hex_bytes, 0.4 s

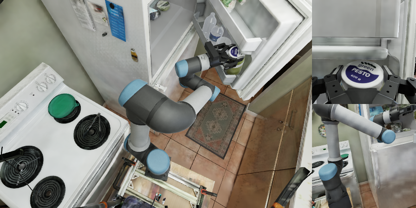R 388 584 573, 96 -11 27, 27 0 -96, 70. Camera 1074, 0 89 45, 100 0 0

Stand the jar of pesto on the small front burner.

8208047037F9A28805A59
